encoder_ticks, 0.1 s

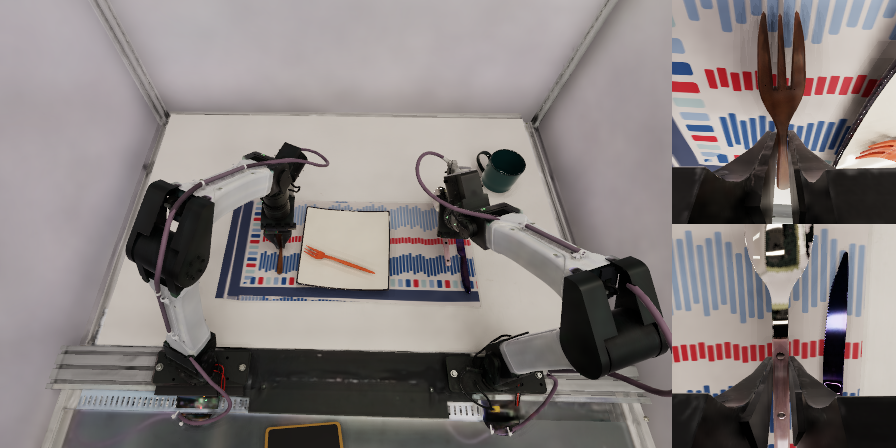R joints 18 83 46 -19 11 16, 322 -229 64, 60 -3 -80, -2 -100 1, 11. L joints -26 109 76 -49 -4 -26, 291 166 34, 2 4 -100, 5 -100 -4, 7. Camera -124 16 842, 50 2 -87, 2 -100 -1
2255,2991,2572,1833,2176,2226,11,1755,3293,2907,1487,1998,1749,7

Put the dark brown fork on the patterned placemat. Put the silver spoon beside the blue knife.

2264,2878,2435,1899,2188,2245,0,1761,3292,2874,1563,2016,1769,0
